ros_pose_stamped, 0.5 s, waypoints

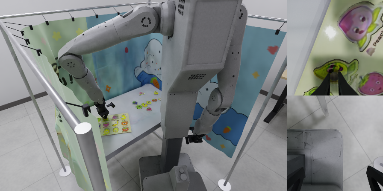R 85 -210 -210, 39 0 -92, 0 -100 0, 89. L 221 510 25, 11 -9 -99, -87 -49 -5, 12. Base. Head 17 69. Camera -868 326 968, 82 -10 -56, -12 -99 0
right_pose: {position: {x: 0.0852, y: -0.2103, z: -0.2102}, orientation: {x: -0.980, y: 0.002, z: -0.198, w: 0.002}}
right_gripper: {position: 0.0889}
left_pose: {position: {x: 0.2215, y: 0.5104, z: 0.0253}, orientation: {x: 0.859, y: -0.507, z: 0.070, w: 0.009}}
left_gripper: {position: 0.0118}
base: {forward: 0.0000, left: 0.0000, turn_left: 0.000}
head: {pan: 0.303, tilt: 1.203}

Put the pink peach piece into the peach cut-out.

right_pose: {position: {x: 0.0851, y: -0.2103, z: -0.2104}, orientation: {x: -0.980, y: 0.002, z: -0.197, w: 0.002}}
left_pose: {position: {x: 0.2218, y: 0.5102, z: 0.0304}, orientation: {x: 0.859, y: -0.508, z: 0.068, w: 0.007}}
left_gripper: {position: 0.0227}
head: {pan: 0.303, tilt: 1.205}
